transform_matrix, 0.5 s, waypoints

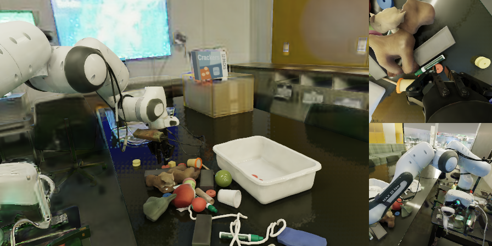R 543 538 41, 3 2 -100, -58 81 0, 33. Camera 268 -431 528, 36 89 -30, 92 -39 -7
matrix: -0.813 -0.581 0.026 0.543 -0.581 0.814 0.019 0.538 -0.033 0.000 -0.999 0.041; gripper: 0.033

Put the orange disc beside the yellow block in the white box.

matrix: -0.803 -0.593 0.059 0.551 -0.592 0.805 0.043 0.546 -0.073 0.000 -0.997 0.023; gripper: 0.032
